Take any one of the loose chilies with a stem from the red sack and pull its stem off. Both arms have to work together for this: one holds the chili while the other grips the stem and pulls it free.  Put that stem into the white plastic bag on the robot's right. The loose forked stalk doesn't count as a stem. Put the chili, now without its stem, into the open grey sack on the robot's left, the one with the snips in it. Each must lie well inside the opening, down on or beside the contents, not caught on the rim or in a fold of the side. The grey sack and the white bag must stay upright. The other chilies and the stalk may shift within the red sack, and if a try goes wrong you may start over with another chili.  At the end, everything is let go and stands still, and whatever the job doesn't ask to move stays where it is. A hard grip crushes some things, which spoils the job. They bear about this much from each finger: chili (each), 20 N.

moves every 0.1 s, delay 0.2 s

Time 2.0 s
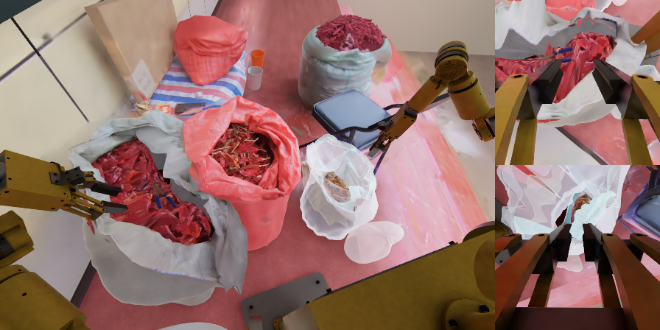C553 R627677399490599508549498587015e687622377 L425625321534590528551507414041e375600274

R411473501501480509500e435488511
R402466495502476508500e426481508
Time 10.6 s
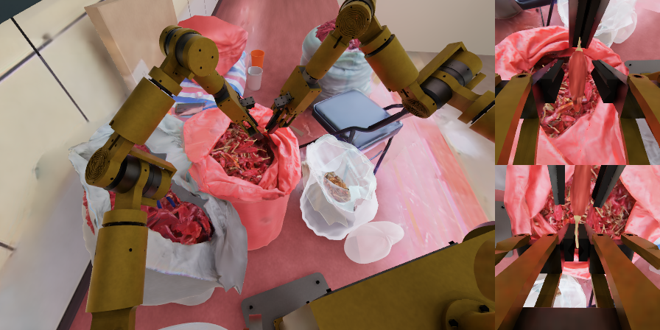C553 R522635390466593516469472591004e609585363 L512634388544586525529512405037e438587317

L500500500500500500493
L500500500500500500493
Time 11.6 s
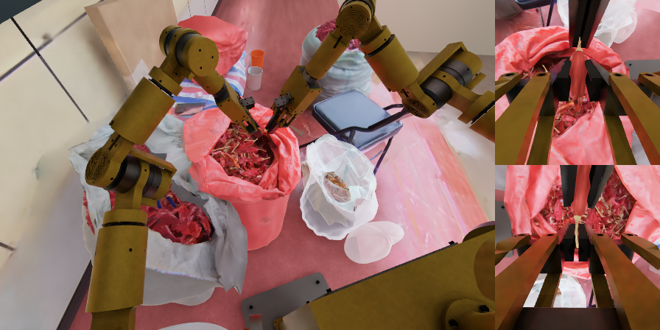C553 R522635390466593516469473591004e609585363 L512634388544586525529512405017e438587317

L500500500500500500506
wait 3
R507502503e505505506
R521506508e516515516
R525508509e519517518
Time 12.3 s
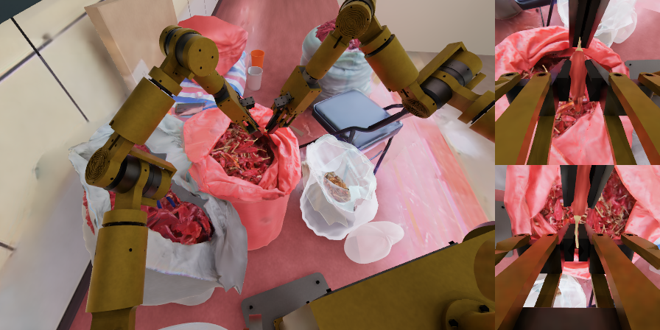C553 R522635390466593516469472591004e609586364 L512634388544586525529512405017e438587317

R514506507e512510510
R504503503
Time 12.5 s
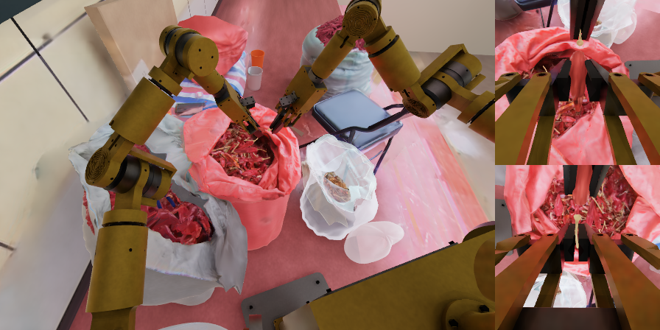C553 R527636391466593516469473591004e612588367 L513634389545586525529512405017e438587317

hold
hold
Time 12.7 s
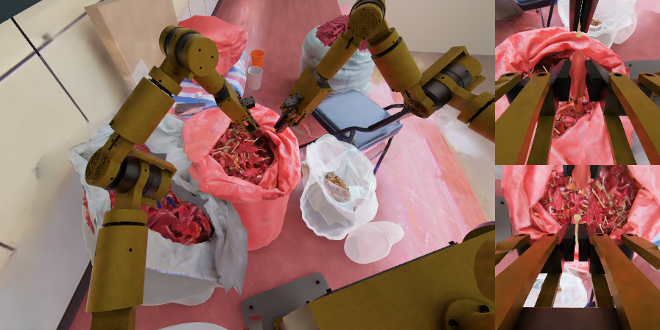C553 R529637393466593516469473591004e614590369 L513634389545586525529512405017e438587317

hold
R519513506500501495500e506505505
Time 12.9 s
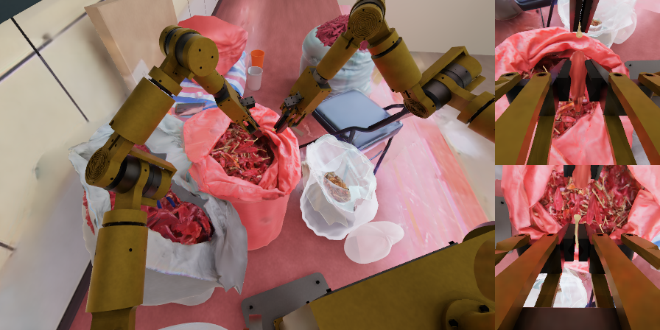C553 R529637393466593516469473591004e615590369 L513634389545586525529512405017e438587317

R568542519499503484500e523517516
R624568526497506472500e543529527
R657575522495508465500e556535528
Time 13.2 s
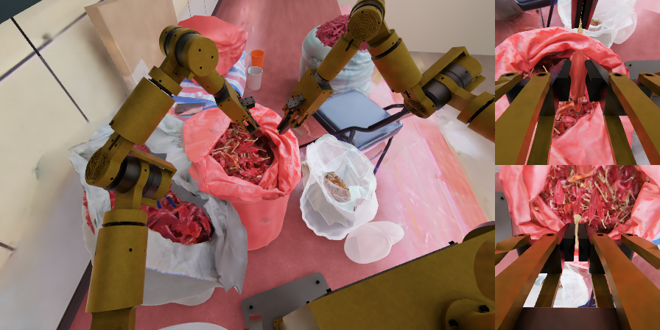C553 R537642394472595516468475591004e617592370 L513634389545586525529512405017e438587317

R597543512497505479500e536522516
R583528504497504482500e531517511
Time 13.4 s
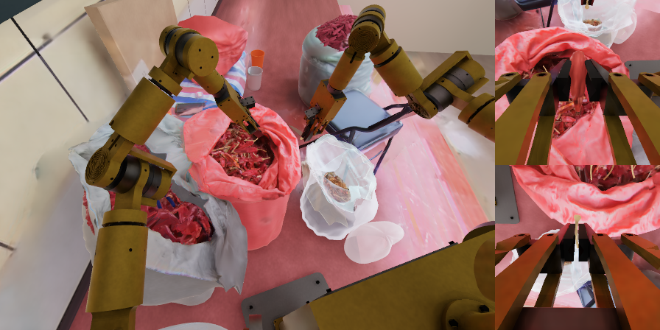C553 R566657398496599514468486594004e626597375 L513634389545586525529512405017e438587317

R581523498496503482500e529515509
R541513500498502491500e517509505
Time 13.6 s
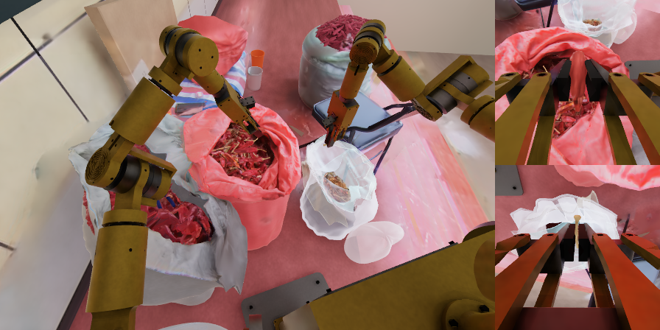C553 R586666400511599511470493595004e634603379 L513634389545586525529512405017e438587317

R509504500
hold
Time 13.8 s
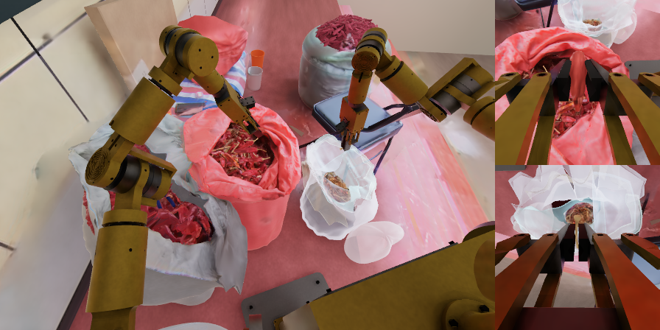C553 R601670399523597508472499596004e639605380 L513634389545586525529512405017e438587317

hold
hold
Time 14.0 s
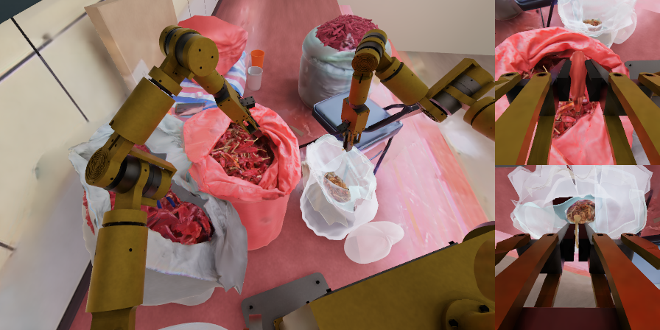C553 R602670399524597507472500596004e639605380 L513634389545586525529512405017e438587317

R500508502e503505500
R500532507500501501500e507518500
R503562511e513534499
R510587510498501500500e518546496
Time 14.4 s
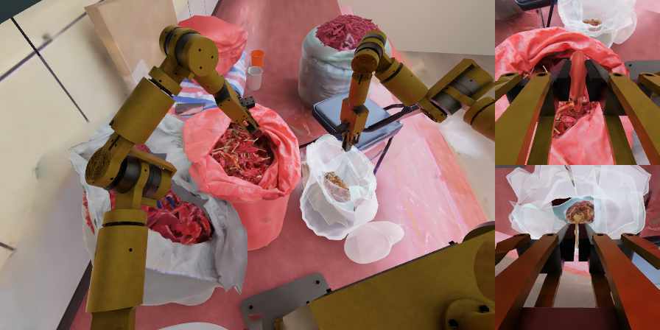C553 R601673400522597508471499596004e640607380 L513634389545586525529512405017e438587317

R518598506e522550492
R526600501e525550489
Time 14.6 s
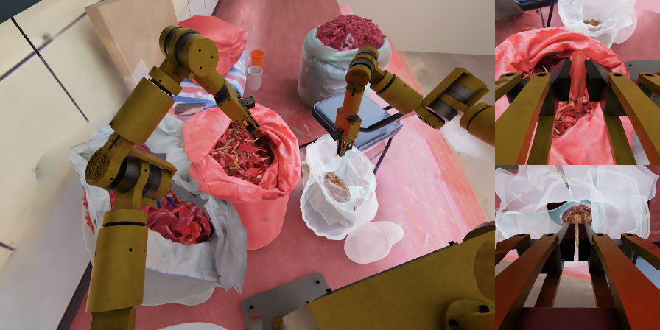C553 R600687403521597509472498596004e643614380 L513634389545586525529512405017e438587317

R530592496499500498500e524544487
R529575493500499497500e521535487
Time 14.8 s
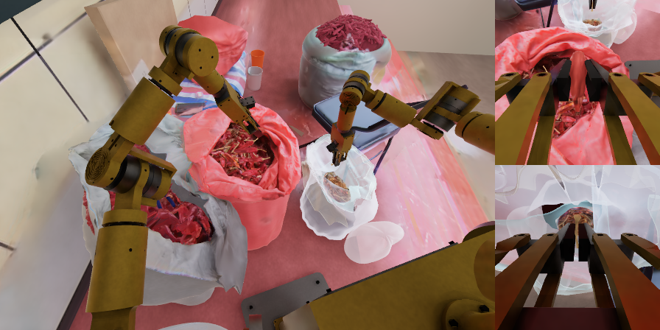C553 R603708405520598508472498596004e647625378 L513634389545586525529512405017e438587317

R520545492e513521491
R510519494e506509496
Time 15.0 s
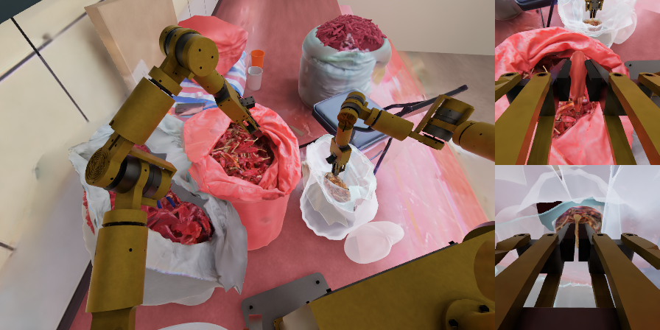C553 R609726405521597508471498596004e652633375 L513634389545586525529512405017e438587317

R503504498
hold
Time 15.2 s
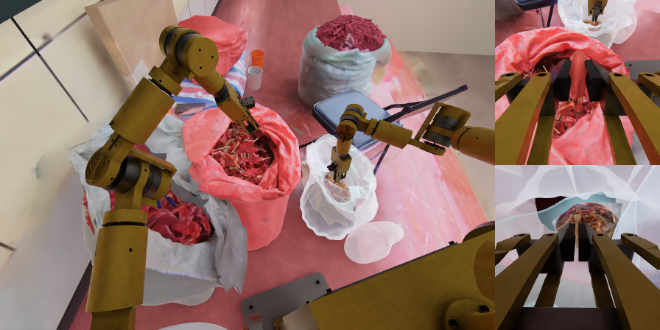C553 R612734403523597508471499596004e654637374 L513634389545586525529512405017e438587317

hold
hold
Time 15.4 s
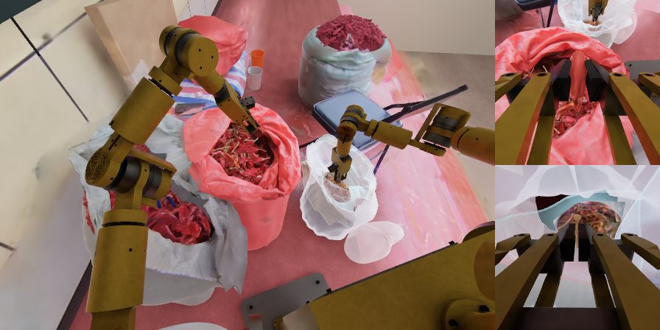C553 R613735403523597508471500596004e654637373 L513634389545586525529512405017e438587317

R503516502e502506497
R510545504e503516491
R515550501e504519489
R510526497e503510494
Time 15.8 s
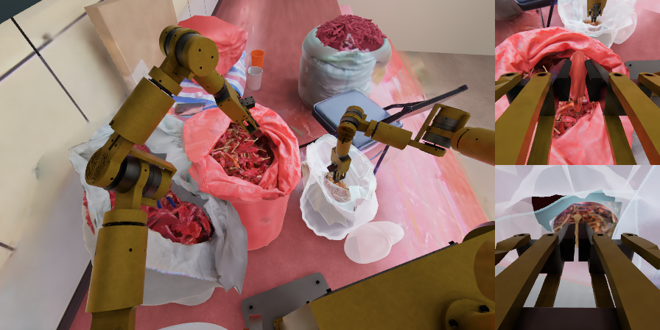C553 R613739405522597509471498596004e654639373 L513634389545586525529512405017e438587317

R503507497
hold
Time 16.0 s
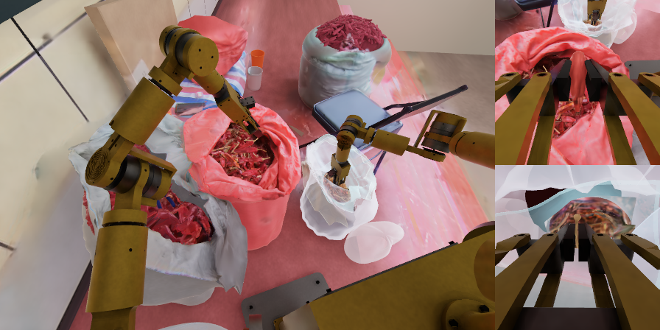C553 R617748405523597508471499596004e655642371 L513634389545586525529512405017e438587317

hold
hold
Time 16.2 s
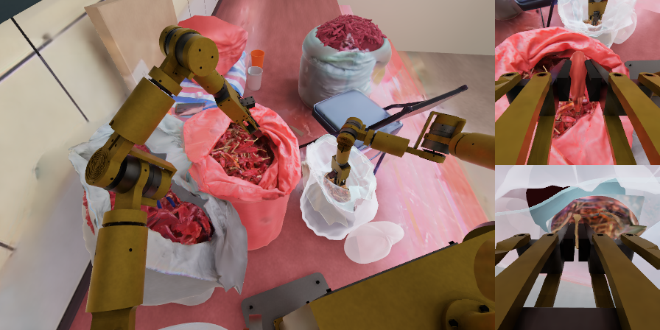C553 R618750405524597508471499596004e655643370 L513634389545586525529512405017e438587317

R500500500500500500519
R500500500500500500519
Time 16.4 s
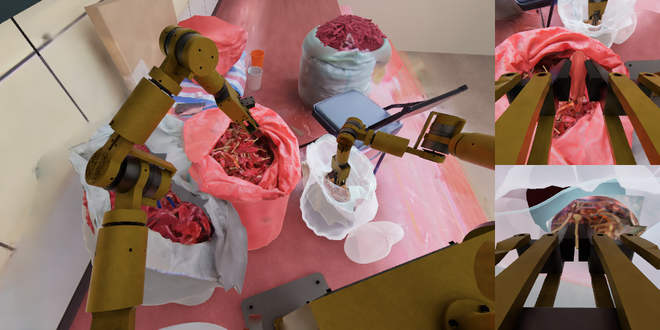C553 R618750405524597508471499596004e655643370 L513634389545586525529512405017e438587317

R500500500500500500513
hold
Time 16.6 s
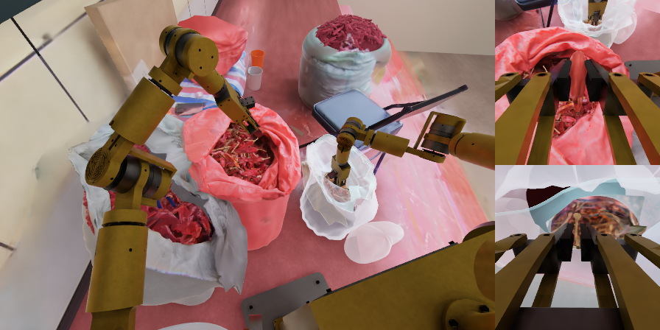C553 R618750405524597508471499596015e655643370 L513634389545586525529512405017e438587317

hold
hold
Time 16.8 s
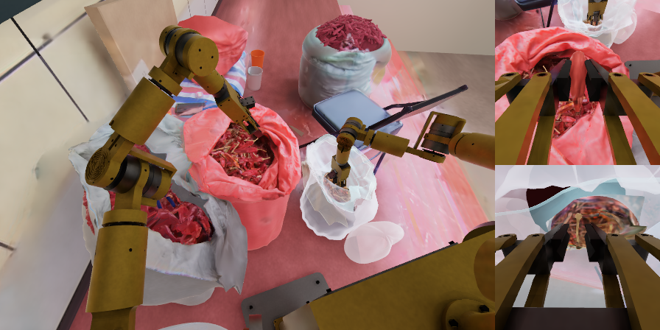C553 R618750405524597508471499596022e655643370 L513634389545586525529512405017e438587317

hold
hold
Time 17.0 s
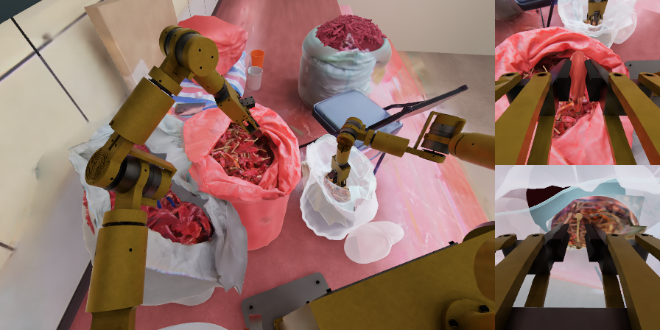C553 R618750405524597508471499596022e655643370 L513634389545586525529512405017e438587317

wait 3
R495491501e499496502
R484468502499501501500e492486507
R470438502499502503500e485474513
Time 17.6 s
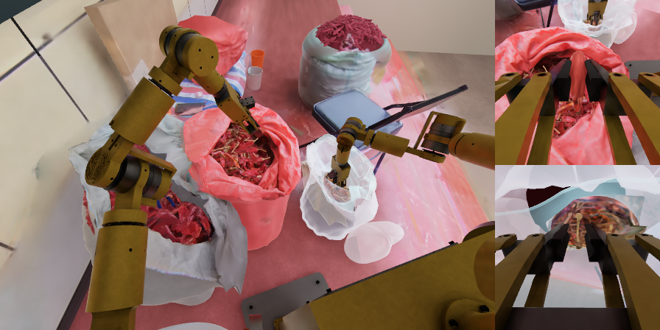C553 R617749405524597508471499596022e655642371 L513634389545586525529512405017e438587317

R463412502499502503500e479462516
R462393499e474451517
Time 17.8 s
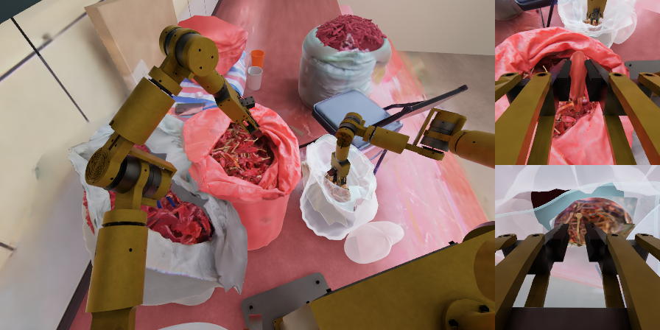C553 R614741404524597506472501596022e653639373 L513634389545586525529512405017e438587317

R470386494e475446515
R480388490502498501500e479445511
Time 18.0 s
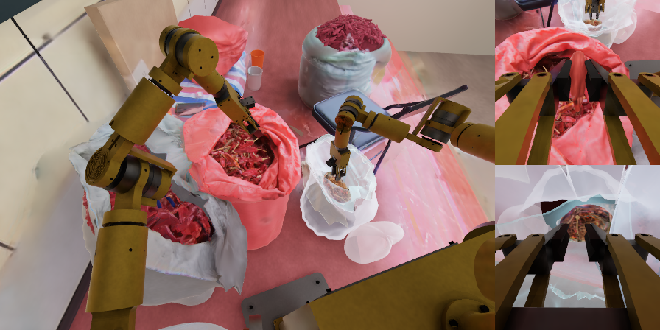C553 R608721403523597504474503597022e649630376 L513634389545586525529512405017e438587317

R491401488503497500500e483450507
R497421489503497500500e487458503
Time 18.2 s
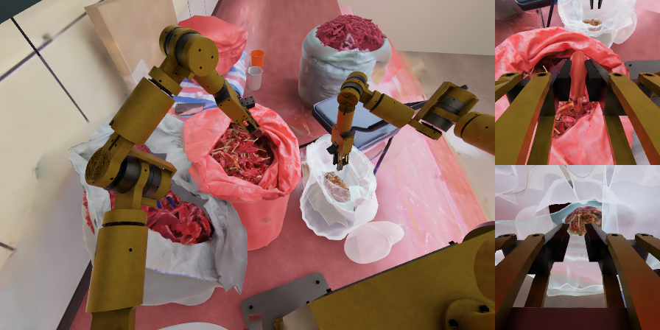C553 R603698401523597504474503596022e644620379 L513634389545586525529512405016e438587317

R499451494503499500500e492473501
R499480499e496488500
